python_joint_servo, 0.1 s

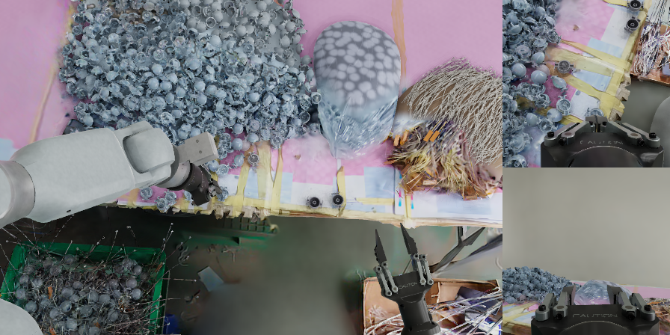R joints -91 58 19 103 19 36 0, 419 -198 90, 93 31 17, 31 -95 5, 47. L joints 124 60 -57 -94 -89 16 19, 498 126 27, 13 -35 -93, -93 -36 0, 3. Camera 121 38 1156, 36 2 -93, 6 -100 0
right.servo_j([-1.582, 1.019, 0.339, 1.801, 0.323, 0.625, -0.003])
right.gripper.move(0.047)
left.servo_j([2.163, 1.048, -1.000, -1.646, -1.559, 0.271, 0.324])
left.gripper.move(0.003)

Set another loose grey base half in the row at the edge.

right.gripper.move(0.048)
left.servo_j([2.163, 1.049, -1.001, -1.645, -1.556, 0.267, 0.323])
left.gripper.move(0.000)
